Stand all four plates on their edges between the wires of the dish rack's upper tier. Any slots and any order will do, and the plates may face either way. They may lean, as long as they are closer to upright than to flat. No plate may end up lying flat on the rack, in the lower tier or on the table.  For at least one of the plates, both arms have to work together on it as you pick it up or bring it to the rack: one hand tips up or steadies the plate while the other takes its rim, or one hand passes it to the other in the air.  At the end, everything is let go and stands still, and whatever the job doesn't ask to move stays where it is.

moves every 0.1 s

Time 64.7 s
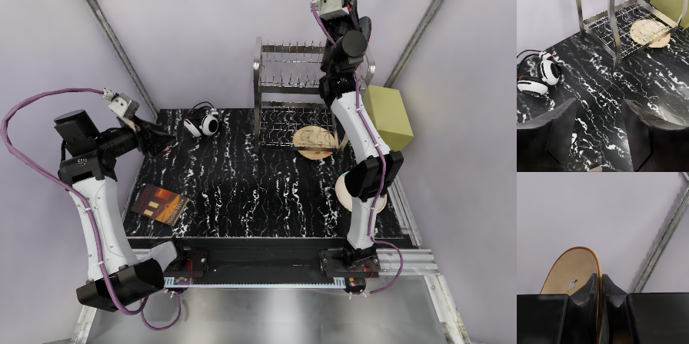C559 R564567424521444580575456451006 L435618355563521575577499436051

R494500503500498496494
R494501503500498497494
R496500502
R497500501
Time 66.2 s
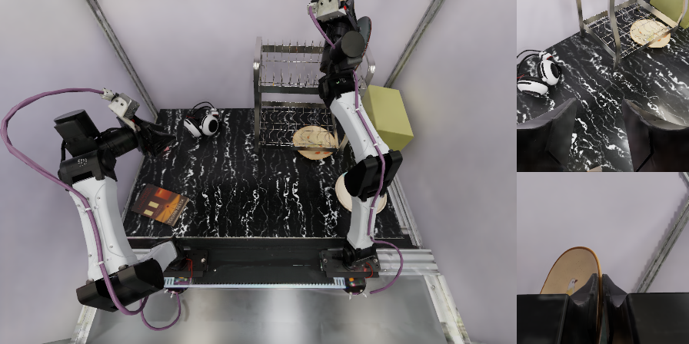C559 R562568425517444581575454452006 L435618355563521575577499436051

R499512495
R499517492
R502518487
R506508479505501502494
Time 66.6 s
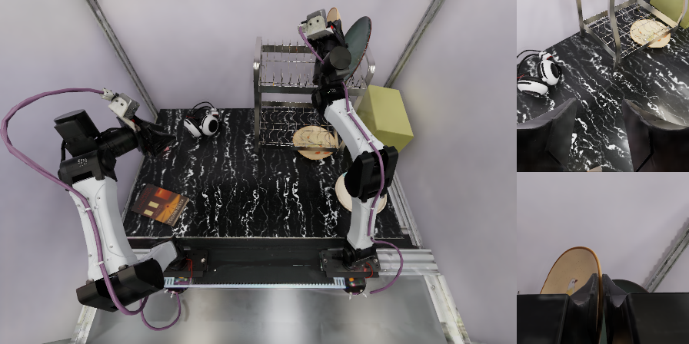C559 R559583430515450585574448457006 L435618355563521575577499436051

R510493472509501504494
R510493474509501504494
R508496480507501504494
R505498483506501503494
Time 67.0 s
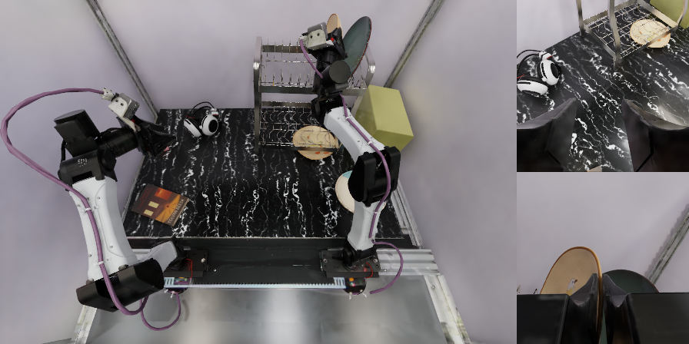C559 R560586426516445582574452454006 L435618355563521575577499436051

R503499487503501502494
R502500490
R503499492500501502521
R503498493499500502521
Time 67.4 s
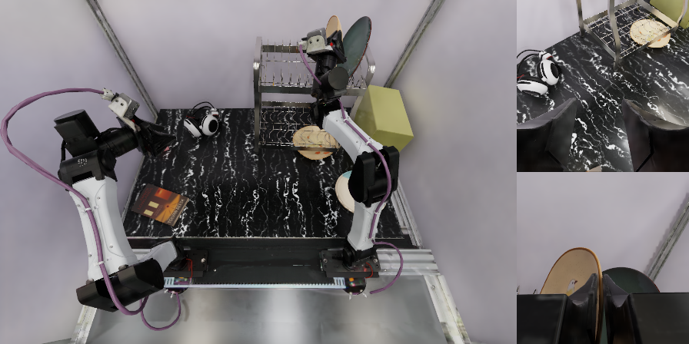C559 R560587424516442580574454452007 L435618355563521575577499436051

R503497494499500502518
R502503498495500501500
R501510503493501500500
R500515507491501500500
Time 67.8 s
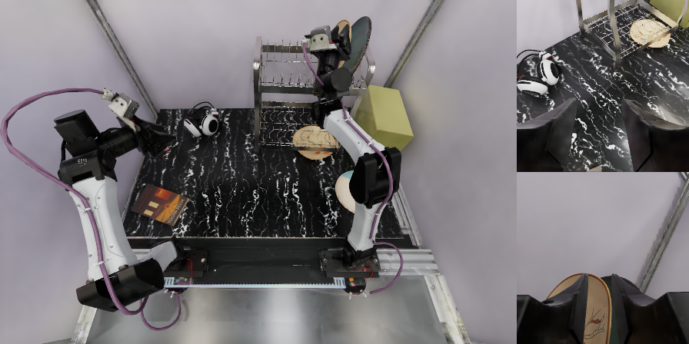C559 R561582421517437576575459449026 L435618355563521575577499436051

R500517508490501499500
R496516504490501500500
R493513499491501500500
R489511486491502502500
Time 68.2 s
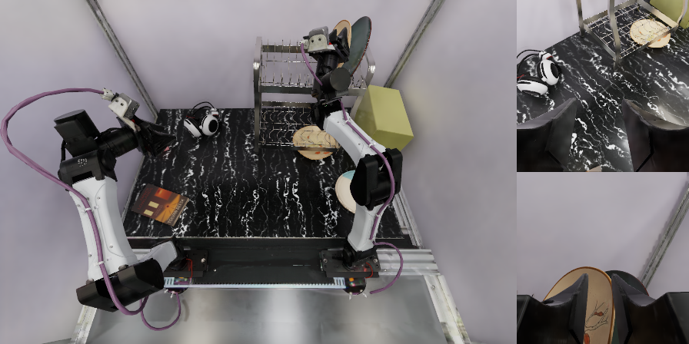C559 R559584420517441579575456451026 L435618355563521575577499436051

R488509476491503504500
R494515468488506506500
R501520465487508507500
R509530466485510507500
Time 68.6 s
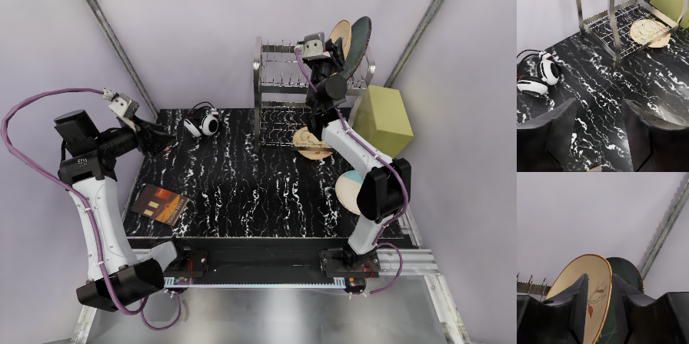C559 R555586409522448582577458453026 L435618355563521575577499436051

R513538470484511507500
R513542476485510507500
R513546479485510506500
R513549480485509507500
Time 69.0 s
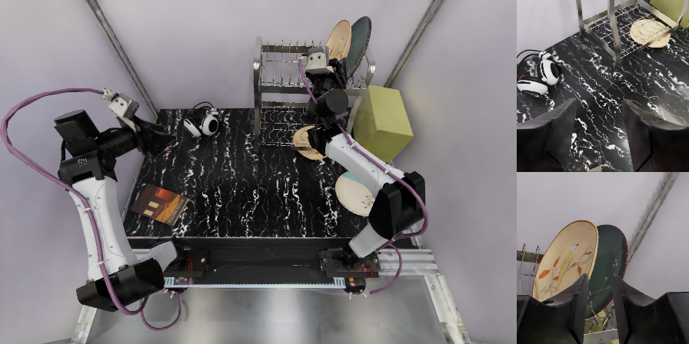C559 R558594398532458585576457451026 L435618355563521575577499436051

R514550479486509507500
R510538487489507506500
R511538489490506506500
R511541490490506506500
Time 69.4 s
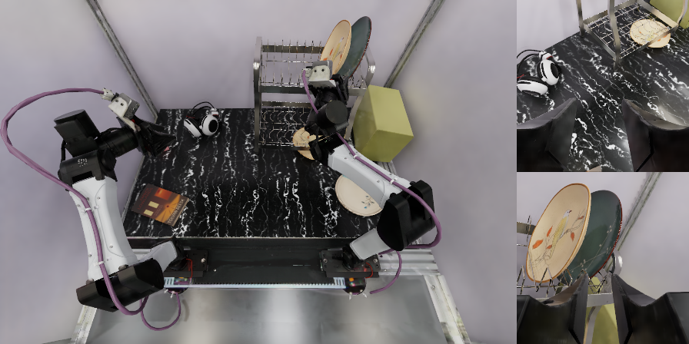C559 R562603391539467586576458450026 L435618355563521575577499436051

R512552487488506506500
R508541492491505505500
R508541493491505505500
R509543494491506505500
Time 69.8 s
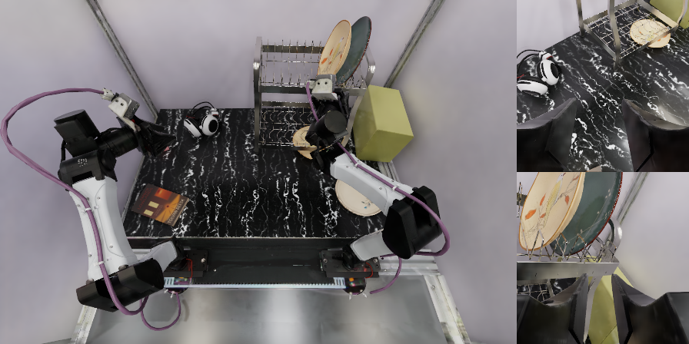C559 R565613387544475586575458449026 L435618355563521575577499436051

R511552491490506506500
R508541494492505504500
R509541494492505504500
R509542494492505505500
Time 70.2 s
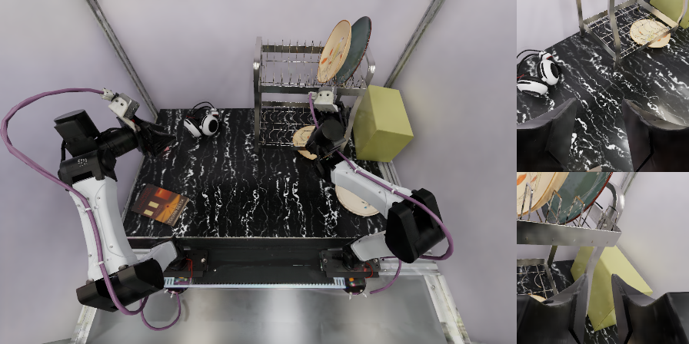C559 R568625384549483585575459448026 L435618355563521575577499436051

R512551492491506506500
R509541495492505504500
R510543495492506504500
R512544495492506504500
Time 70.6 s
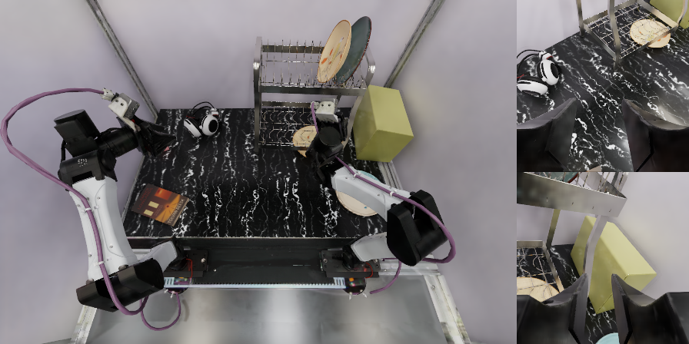C559 R570635381552489585575459448026 L435618355563521575577499436051

R515553493491507505500
R513543495492506503500
R513542494492507504500
R515543494492508504500
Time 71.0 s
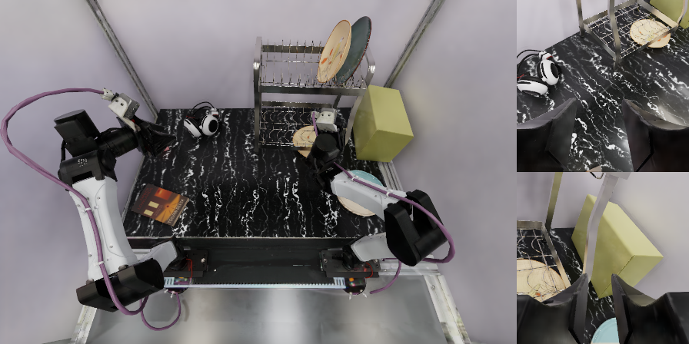C559 R572645379555496584576460448026 L435618355563521575577499436051

R518553492491509504500
R516545493492508503500
R516547493491508503500
R516549494491508503500
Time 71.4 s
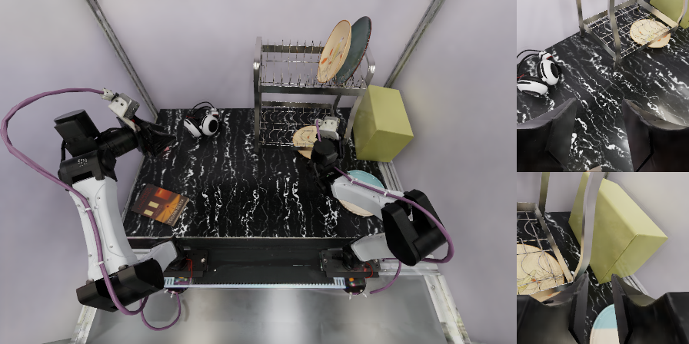C559 R575654376558501581575461447026 L435618355563521575577499436051

R518558492489509503500
R516551494489508501500
R515553493489508501500
R516553491489509502500
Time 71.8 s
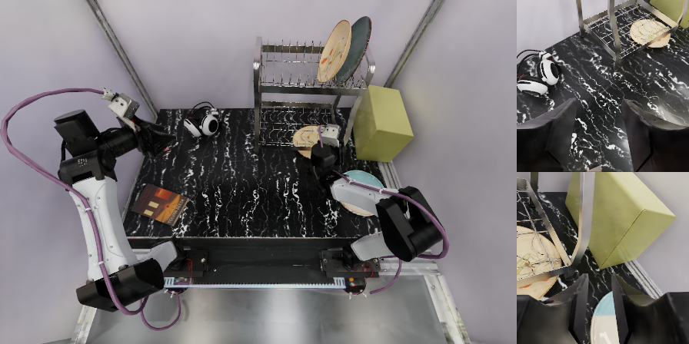C559 R577664374561507579575462446026 L435618355563521575577499436051

R519560488488510503500
R518550490489509501500
R518551490490509501500
R518552491490509502500
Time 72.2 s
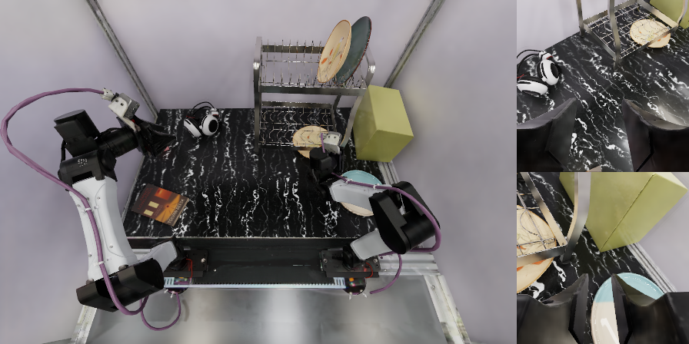C559 R581676372564515575574462445026 L435618355563521575577499436051

R518555491490510502500
R516547491491509501500
R514542492492507500500
R512537494494505499500
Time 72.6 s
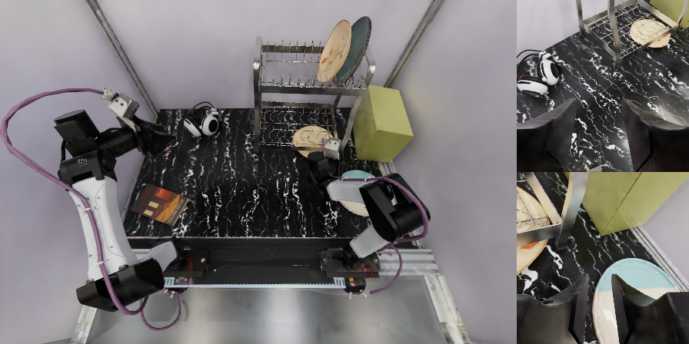C559 R583686371567520571572461443026 L435618355563521575577499436051

R513536495495505498500
R512533497496504498500
R510527498497503499500
R508519499498503499500
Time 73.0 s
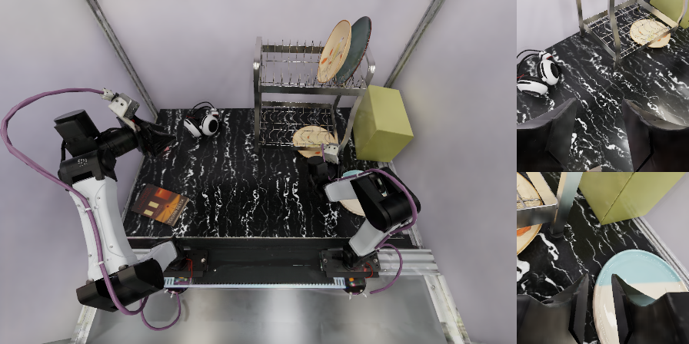C559 R585693369568522570571459443026 L435618355563521575577499436051

R508518499498503499500
R508519498497503499500
R509522497496503498500
R510523496496503498500
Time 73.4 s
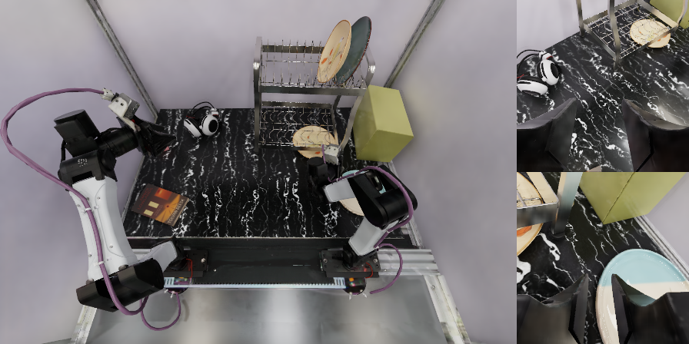C559 R585695370568521570571461442026 L435618355563521575577499436051

R509521496496503498500
R508518497496502498500
R508514497496502498500
R508513497496502498500
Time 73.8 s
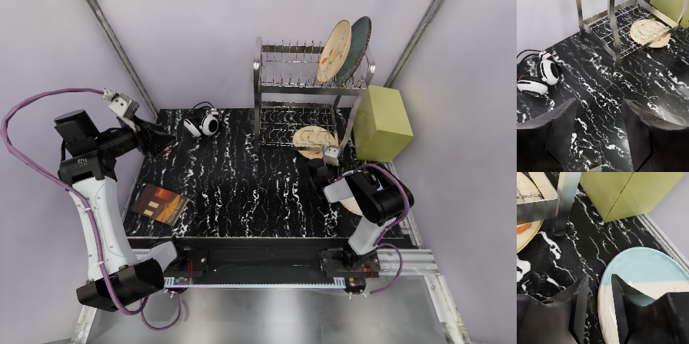C559 R585697370568521570572462442026 L435618355563521575577499436051

R508514496495503498500
R508514496495503497500
R507513496495502497500
R505508497496502498500
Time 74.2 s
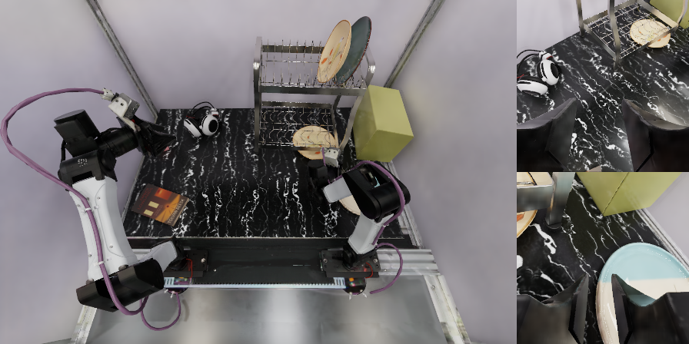C559 R587700369569523568570459442026 L435618355563521575577499436051

R503501499
R501498499
hold
R500498500
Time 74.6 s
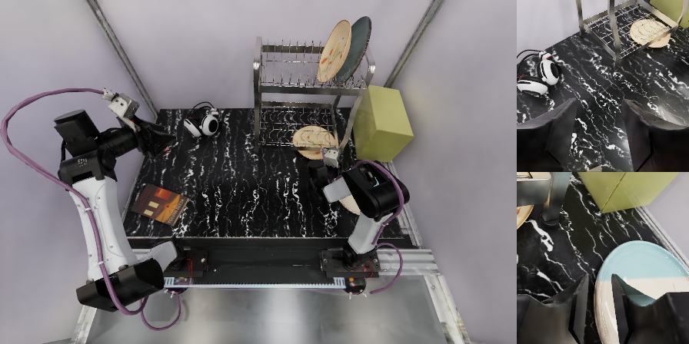C559 R587701369570524568570457443026 L435618355563521575577499436051

R500497501
R500496501
R499496502
R499496502
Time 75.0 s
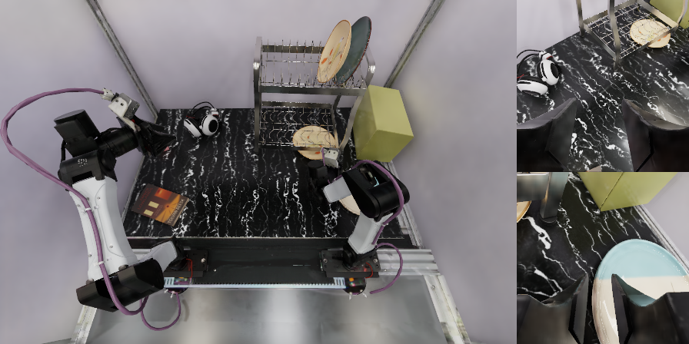C559 R587701368570524567569456443026 L435618355563521575577499436051

R499496503
R499496503
R499496503
R499497502
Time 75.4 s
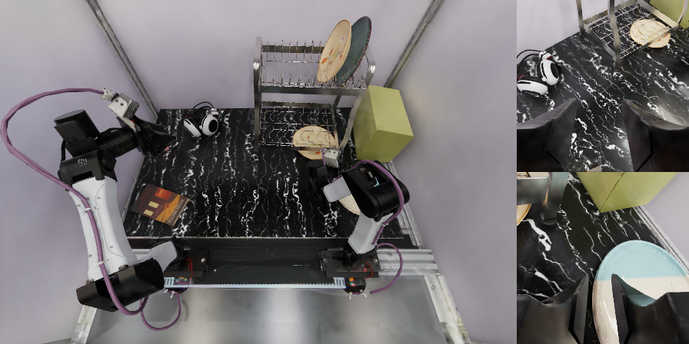C559 R587701368570524567569456443026 L435618355563521575577499436051

R499497501
R499498501
R500501501
R502506502
R504514500
R506522498
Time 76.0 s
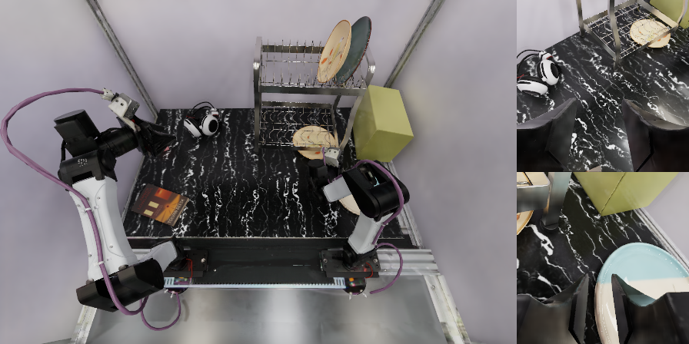C559 R587700370570522567569459441026 L435618355563521575577499436051

R508529495
R508531491497499499500
R507527490497498499500
R506523491497498499500
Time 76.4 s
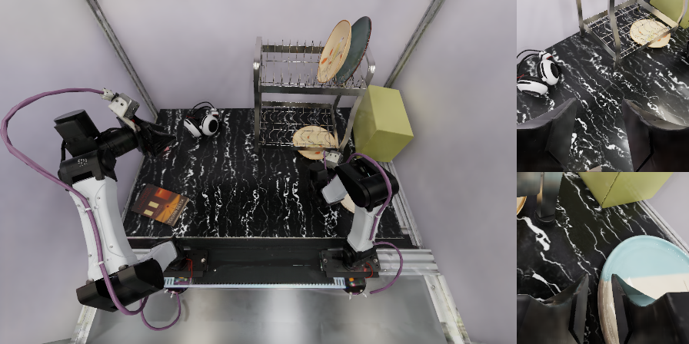C559 R589706369571521567569461439026 L435618355563521575577499436051

R505519492497497499500
R504518492496497498500
R503516492495497498474
R502515492494497498474
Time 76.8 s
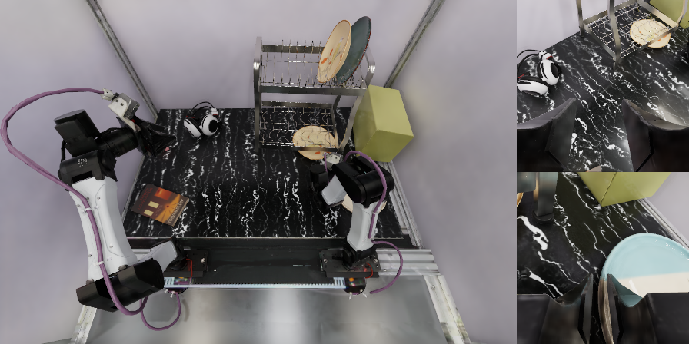C559 R590707369572520567569462438016 L435618355563521575577499436051

R502514492494497498484
R500516493493496499492
R500516493493496499492
R500515494494496499492
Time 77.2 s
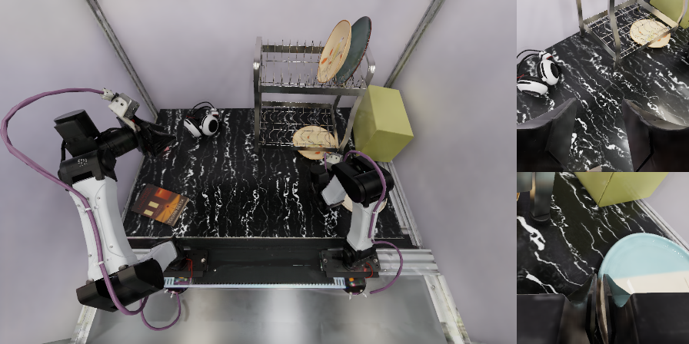C559 R590707369572519567568462437008 L435618355563521575577499436051

R501515494493496499492
R501514494493497499492
R501508493493497500492
R502502493493498500492
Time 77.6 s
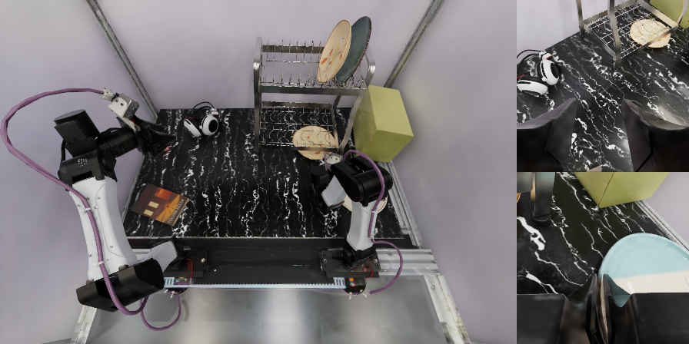C559 R590707368571518568569462438008 L435618355563521575577499436051

R505487491495498502492
R507472491497499504492
R509457490503500509492
R509443494512502514493
